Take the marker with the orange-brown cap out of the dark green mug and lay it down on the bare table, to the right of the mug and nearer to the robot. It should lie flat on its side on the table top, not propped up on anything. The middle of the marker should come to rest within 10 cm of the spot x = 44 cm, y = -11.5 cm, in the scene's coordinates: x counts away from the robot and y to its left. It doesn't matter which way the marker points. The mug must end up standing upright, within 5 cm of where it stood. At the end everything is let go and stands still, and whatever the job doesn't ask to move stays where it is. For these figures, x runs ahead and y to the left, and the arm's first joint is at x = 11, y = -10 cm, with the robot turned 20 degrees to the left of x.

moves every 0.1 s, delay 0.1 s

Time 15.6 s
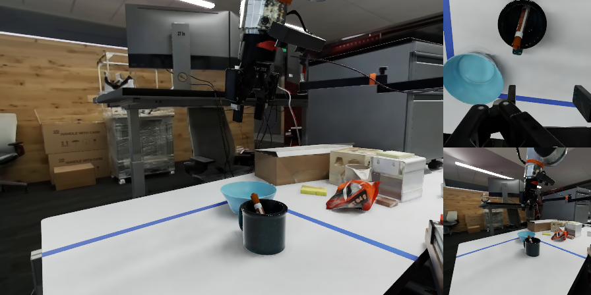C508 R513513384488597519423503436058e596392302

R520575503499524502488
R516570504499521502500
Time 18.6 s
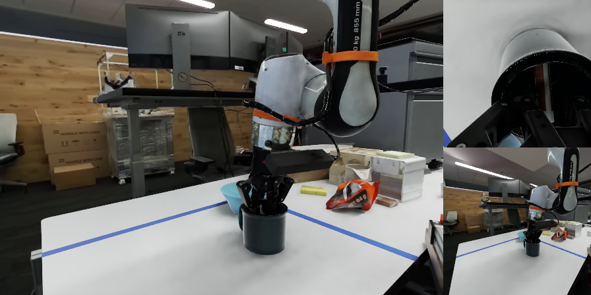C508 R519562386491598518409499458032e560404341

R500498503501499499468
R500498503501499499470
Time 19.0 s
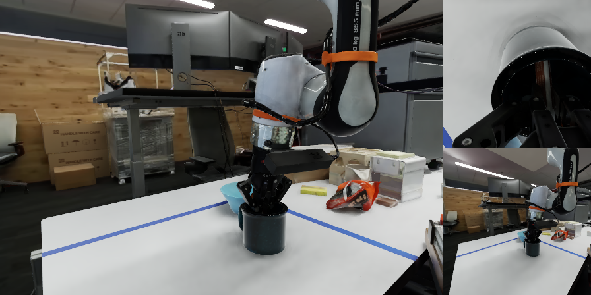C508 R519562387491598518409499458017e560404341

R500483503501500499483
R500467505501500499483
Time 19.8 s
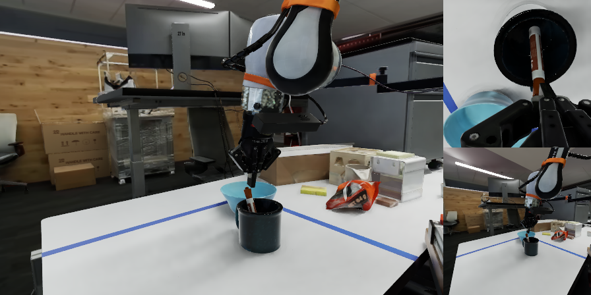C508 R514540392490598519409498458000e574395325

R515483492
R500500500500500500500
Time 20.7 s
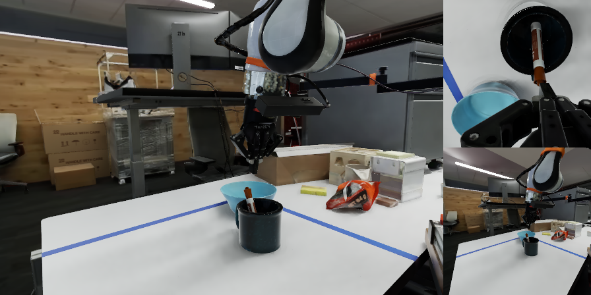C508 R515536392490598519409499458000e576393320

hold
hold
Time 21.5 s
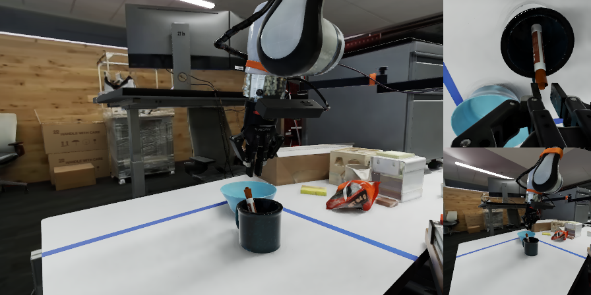C508 R515539392490598517409498458029e575394323

R491528511497499500512
R493523510
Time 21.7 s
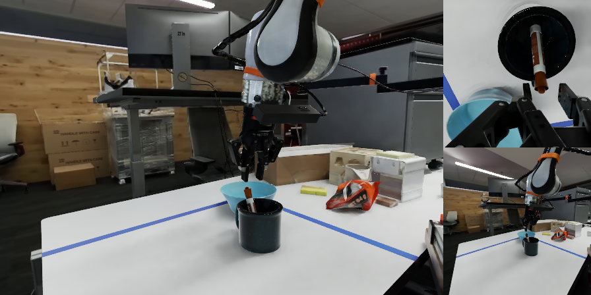C508 R514543393490598515409497458040e573395328

R495520510
R497517509
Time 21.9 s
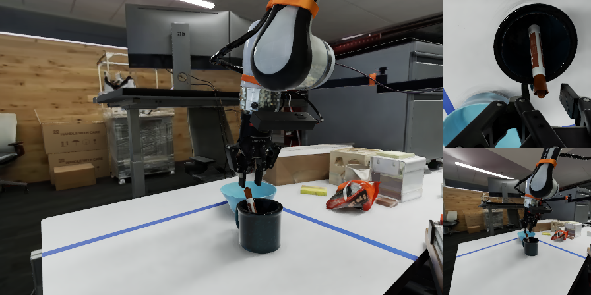C508 R513546394490599514409497458040e571397331

R498514508
R498513506
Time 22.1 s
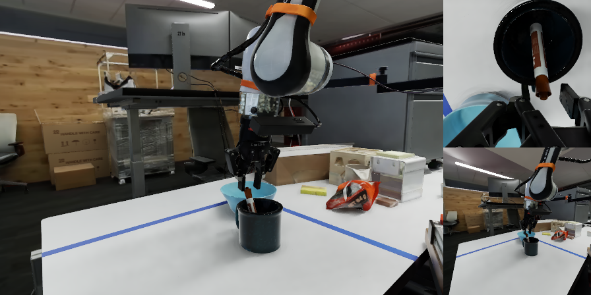C508 R513548395490599513410497457040e570398334

R497512504
R496510503
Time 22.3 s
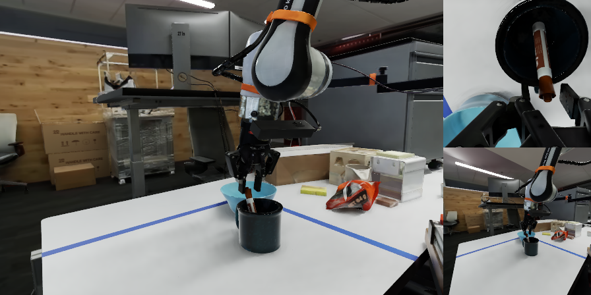C508 R513550396490599513410497457040e569399336

R496509502
R496509502
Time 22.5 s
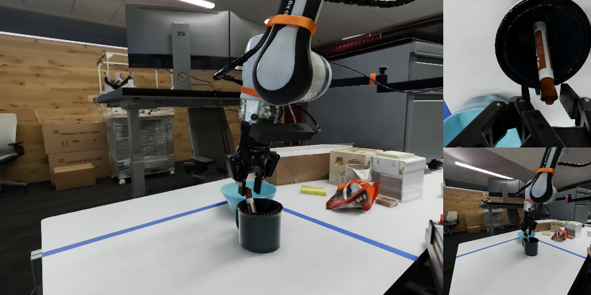C508 R513551396490599513410497457040e568400337

R496507502
R497505501
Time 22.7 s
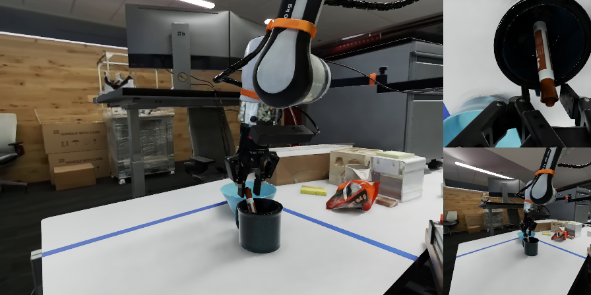C508 R513552396490599513410497457040e568400338

R497503501
R498501501
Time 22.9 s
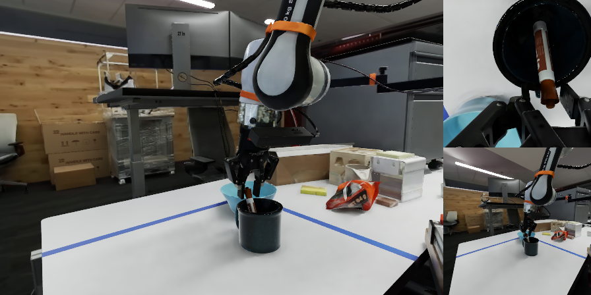C508 R512553396490599513410497457040e567400339

R498500501
hold
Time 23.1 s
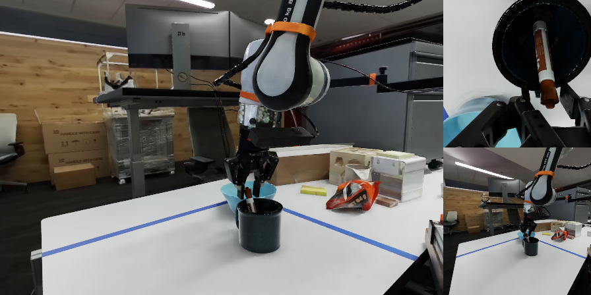C508 R512553396490599514410497457040e567401339

hold
hold
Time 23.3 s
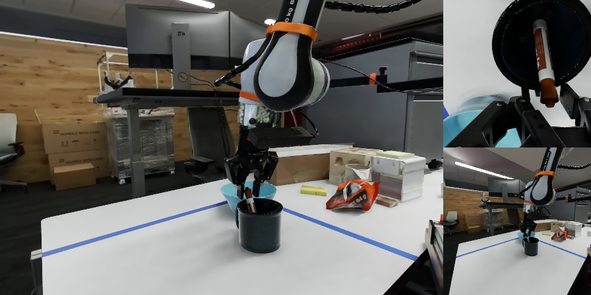C508 R512553396490598514410497457040e567401339

hold
hold
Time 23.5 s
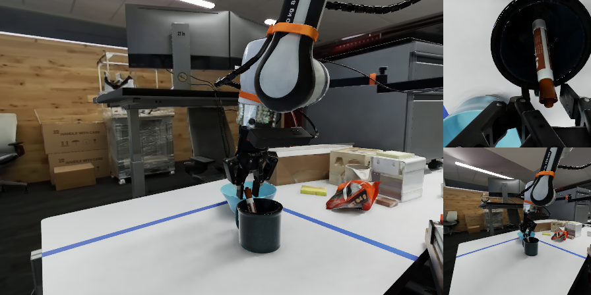C508 R512553396490598515409497458040e567401339

hold
hold
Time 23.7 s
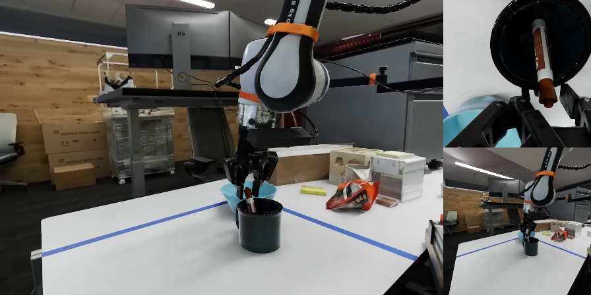C508 R512553396490598515409497458040e567401339

R499500499500500500491
R498500498500500500491
R499500498500500500461
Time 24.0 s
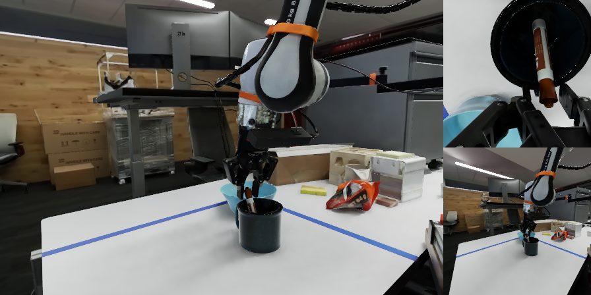C508 R512553396490598515409497458031e567401339

R499500499500500500469
R500500500500500500471
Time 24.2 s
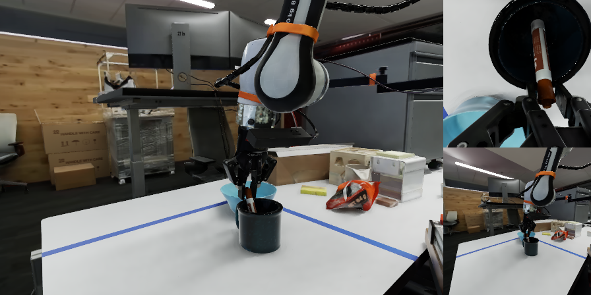C508 R511553396490598515409497458020e567401339

R500500500500500500480
R500500500500500500481
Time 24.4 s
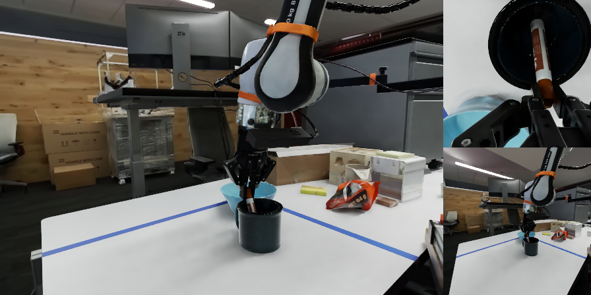C508 R511553396490598515409497458019e567400338

R500500500500500500481
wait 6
R501497498
R502494497
R504488495
R505481493
R506472491
R510465489
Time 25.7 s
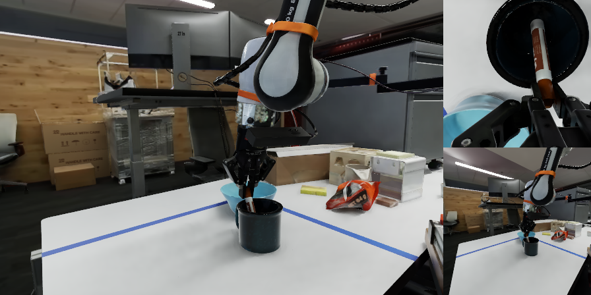C508 R510551396489598515409496458019e568400337

R513460488
R515456487
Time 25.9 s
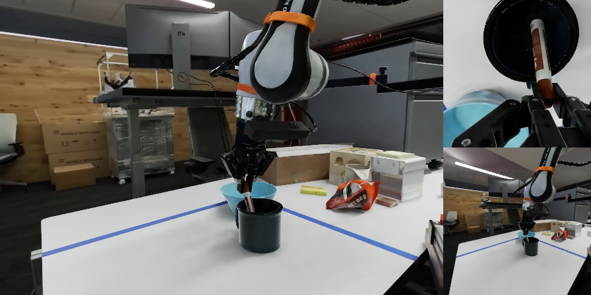C508 R510546395488598515409496459019e570398333

R515455488
R515455488499499498490
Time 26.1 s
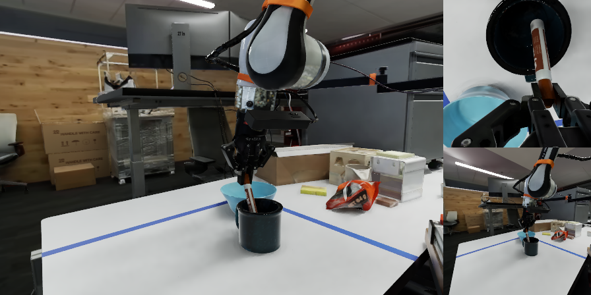C508 R510541395489598515409496459019e572396328

R514458489
R513461489
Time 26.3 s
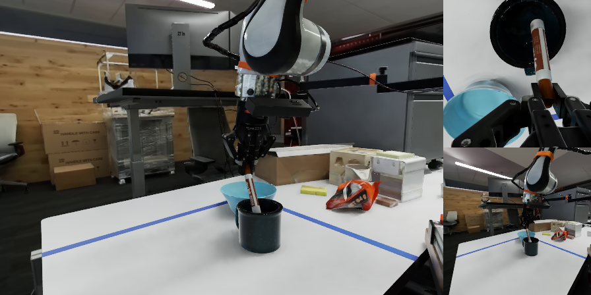C508 R511535395489598516409496459019e575394322

R511467488
R509471487
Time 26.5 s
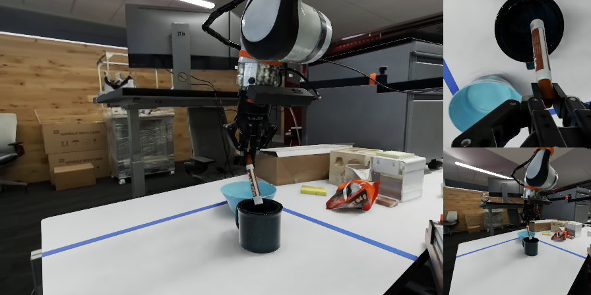C508 R512530395489598516409497459019e577393318

R508481487498498499490
R507488488498498499490
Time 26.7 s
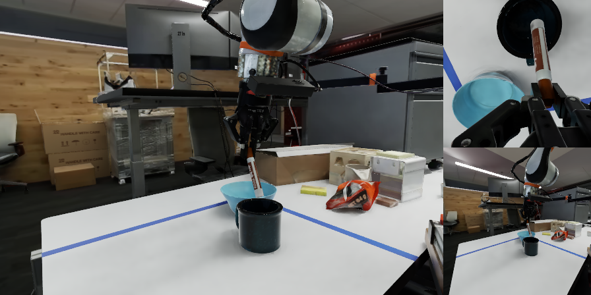C508 R512526395490598516409497459019e579392315

R507494488498498499490
R506497489
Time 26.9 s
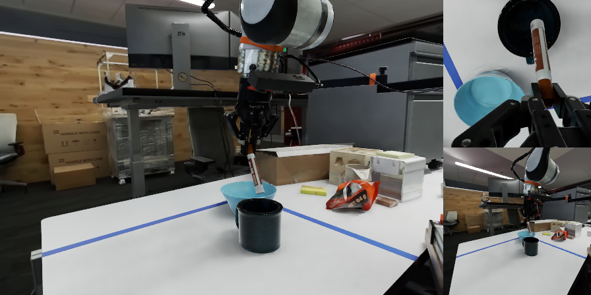C508 R512525395490598516409497459019e579392314

R506498489
R506498489
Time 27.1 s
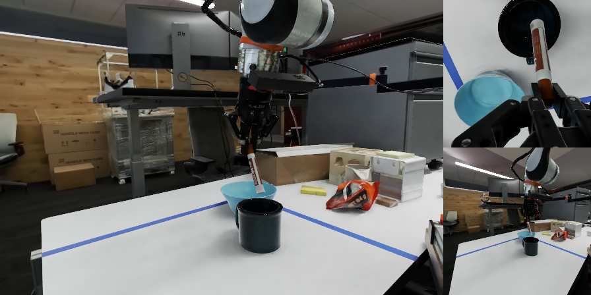C508 R513526394490598516409497459019e579392313

R504497491
R503497494
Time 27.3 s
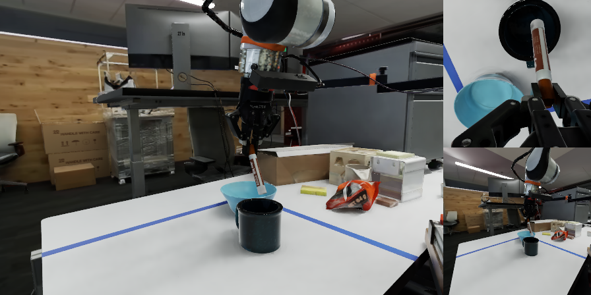C508 R513525393490598514409497458019e580392312

R502497497
R501499499
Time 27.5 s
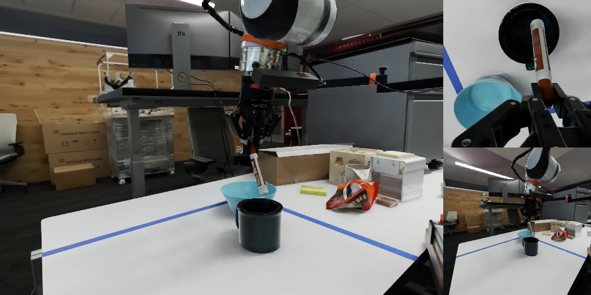C508 R514525392490598514410497457019e580392311

hold
hold
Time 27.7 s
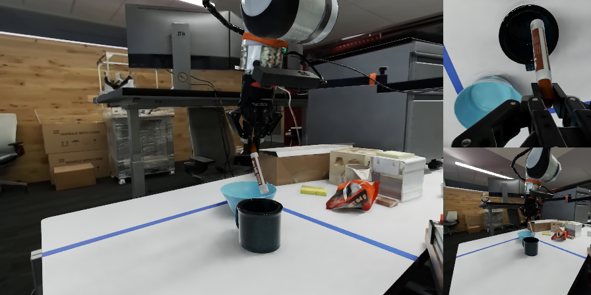C508 R514524392490598514410497457019e581392311

R500501502
R500501502
R500501502
R500501502
R500501502
R499501502
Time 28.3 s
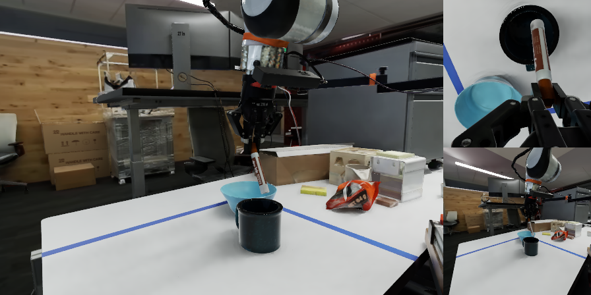C508 R514525392490598514409497458019e581392310

R499501501
R498501501
R498501501
R505501496
R511501491500501500490
R524504482498505499490
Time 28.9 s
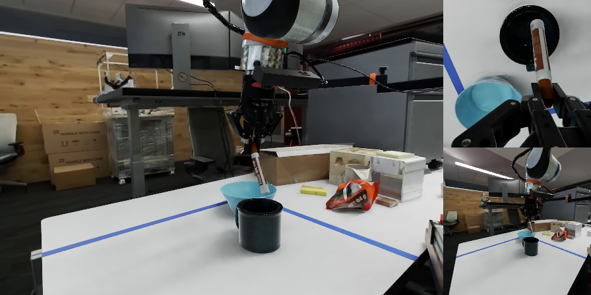C508 R515525391490599514409497458019e581392310

R536505475498509499490
R546510473496516498490
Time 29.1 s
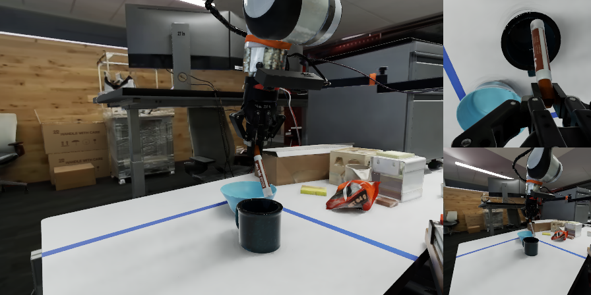C508 R518527389491599512408497460019e582392309

R552514472494522497490
R551519477491527497490
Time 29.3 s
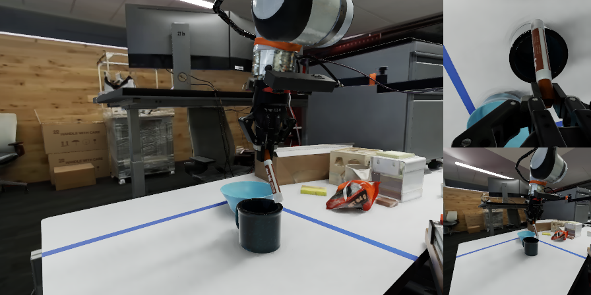C508 R525530385494599510405497469019e583391307

R548523482489529498490
R542526488488530498490
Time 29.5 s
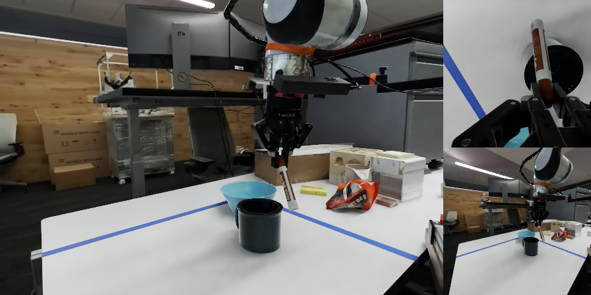C508 R532533382496600505402497482019e584391306

R537529492486529499490
R532533495484528500490
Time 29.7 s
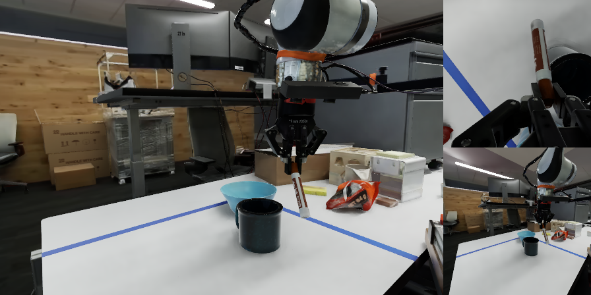C508 R538537380497600499400497496019e583391308

R529537497482528501490
R526540499480527502490
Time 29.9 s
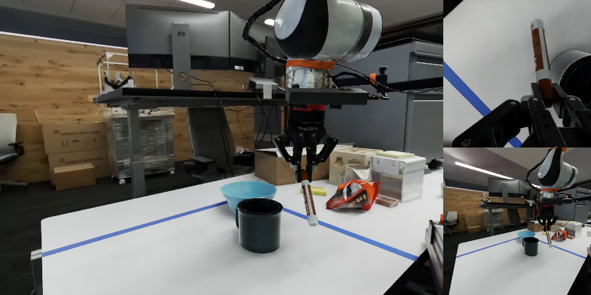C508 R543541379496600491401497510019e582392313

R524542502479526502490
R521544505477523504490
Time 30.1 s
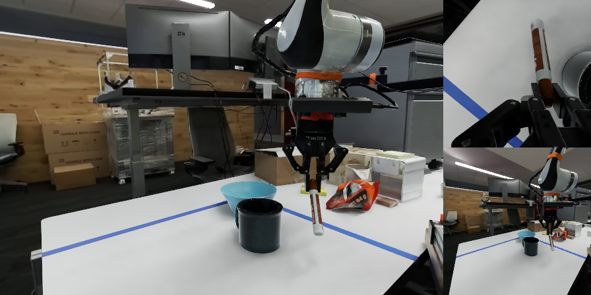C508 R547547378493598482403497524019e581393320

R520546506476520506490
R517548508475516508490
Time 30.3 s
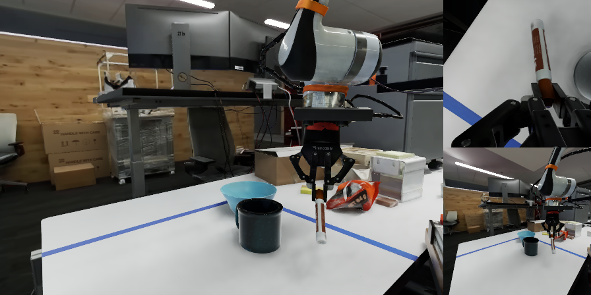C508 R550552378487595473406498535019e579395330

R514550509474513509490
R509547510476508509490
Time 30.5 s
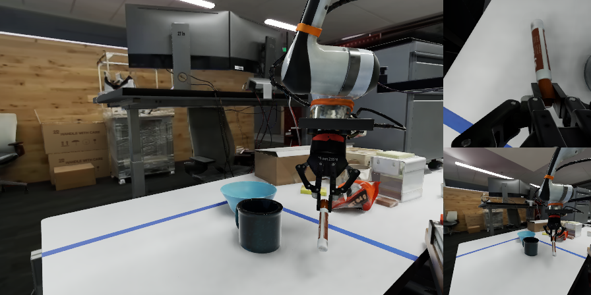C508 R553558378480590462409498542019e578399341

R505544510478504508490
R503538509481502507490
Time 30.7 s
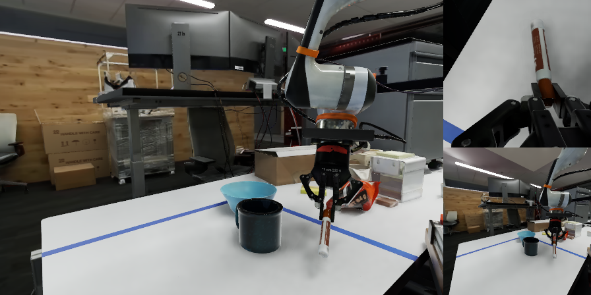C508 R554564379475584453411498545019e578405351

R501532507484501506490
R501525506487501505490
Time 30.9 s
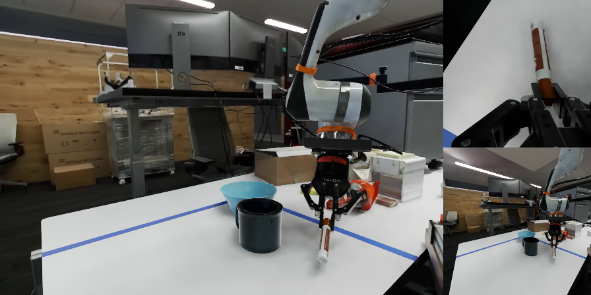C508 R554569379472579446411499545019e578411359

R502520505489500504490
R503515504491500503490
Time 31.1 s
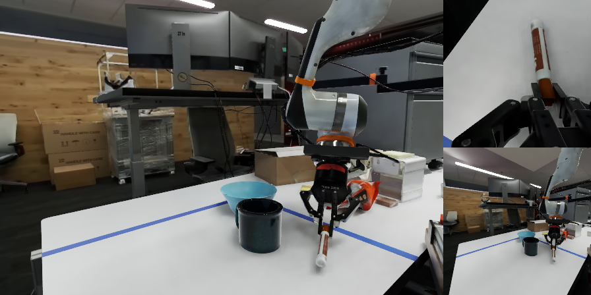C508 R553572380469575442411499545019e578415364

R504512504493500502490
R505508503495501500490
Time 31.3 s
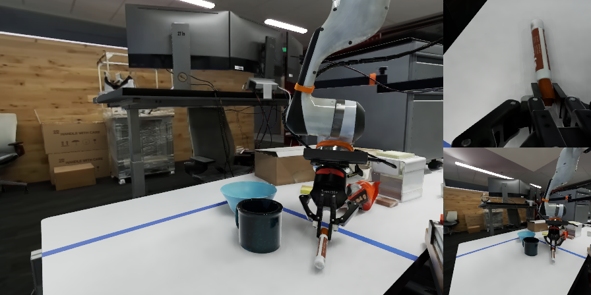C508 R553574380468572439411498545019e578418367

R506505502497501499490
R506503501
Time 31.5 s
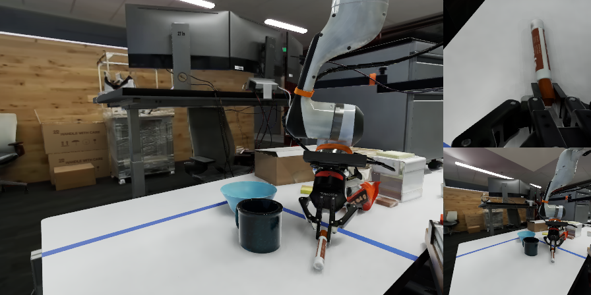C508 R553575380467571438411498545019e578420369

R506501500
R506500500
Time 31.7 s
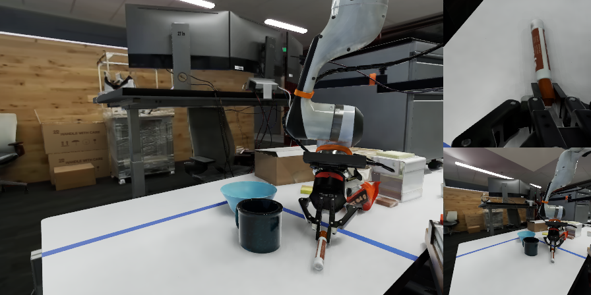C508 R553575381467571438411498545019e578420369

R506500499
R505501500
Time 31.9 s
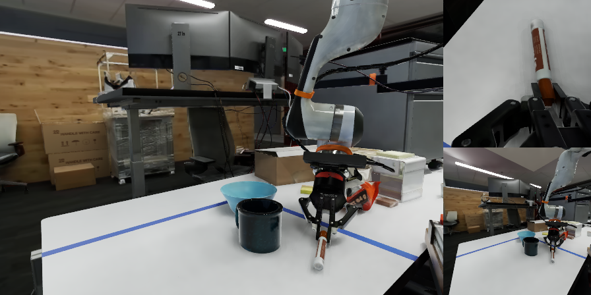C508 R553575381467571438411499546019e578420369

R504501500
R502501499499499499514
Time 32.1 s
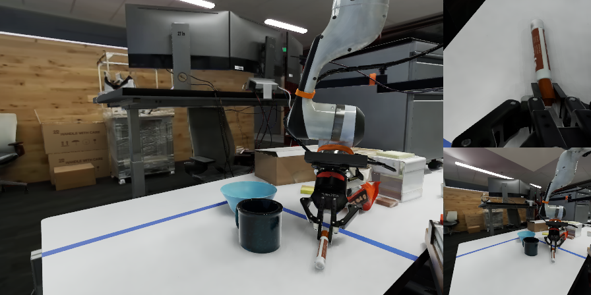C508 R554575381467571438411499546019e579420369

R501501499499499499513
R500501499499499499518
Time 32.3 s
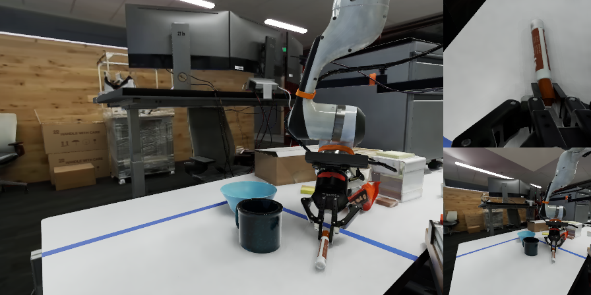C508 R554575381467571437411499546025e578420369

R500501500500499499511
R501500500500499499511
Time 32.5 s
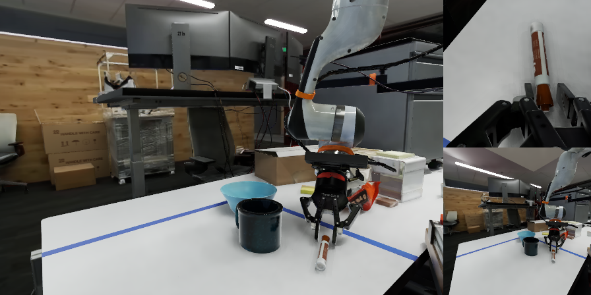C508 R554575380467570437411499546037e578421369

R501500500500500499508
R502491499500500499511
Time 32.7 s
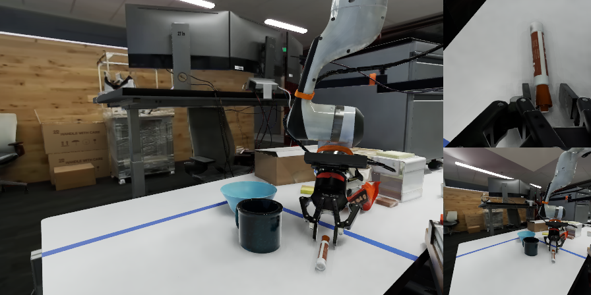C508 R554575380467571437411500546044e578421369

R502482498500500499505
R502469494505500497540
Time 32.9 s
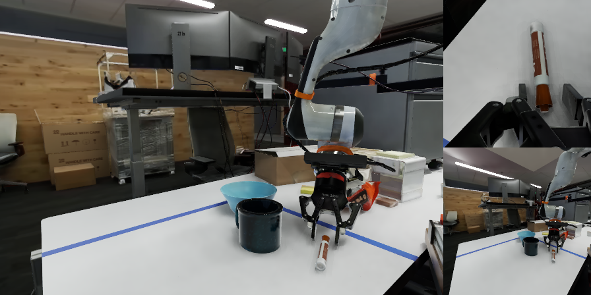C508 R554575380468570437411500546050e578420369

R502457491509500495539
R503453484512500494536
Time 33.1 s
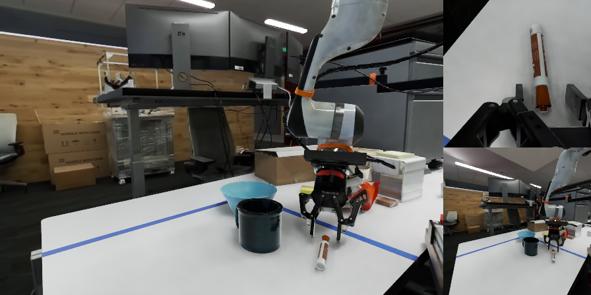C508 R554571381468572438411500546061e578417366

R504454479513500493528
R505467481511500495519
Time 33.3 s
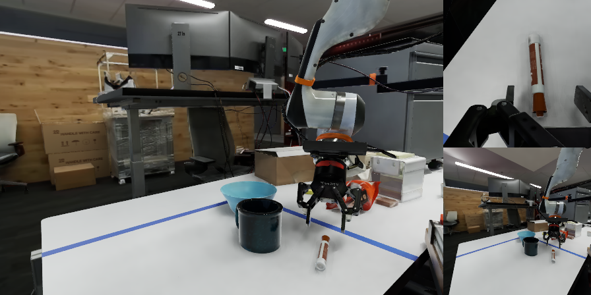C508 R553565379470575441411500546078e578411360

R506479485508500496510
R507490490506500497500
